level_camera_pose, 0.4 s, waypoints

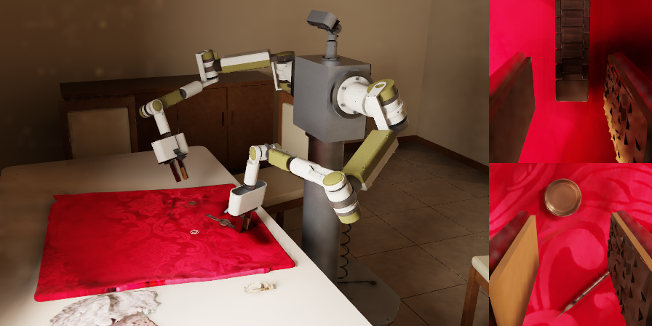R -250 760 1916, 33 91 -27, -64 1 -77, 30. L -8 847 1655, -15 98 14, 70 0 71, 30. Camera 867, 0 34 94, 100 0 0
R437690729533591473436501423030 L498712664485598514570500571030

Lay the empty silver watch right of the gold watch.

L498713664485598514570500571030
